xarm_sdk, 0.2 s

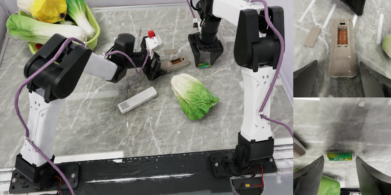R 405 -264 19, -4 0 -100, 8 -100 0, 60. L 400 -90 32, 28 -92 -29, -96 -29 0, 79. Camera -130 9 715, 48 -4 -87, -8 -100 0
right.set_servo_cartesian([404.8, -263.6, 19.5, 180.0, 2.2, 4.4])
right.set_gripper_position(595)
left.set_servo_cartesian([399.7, -89.8, 31.7, -179.2, -73.3, -73.7])
left.set_gripper_position(781)

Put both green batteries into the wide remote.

right.set_servo_cartesian([403.0, -264.6, 17.6, 180.1, 2.1, 4.4])
right.set_gripper_position(587)
left.set_servo_cartesian([394.6, -88.1, 24.7, -181.1, -72.5, -70.8])
left.set_gripper_position(788)
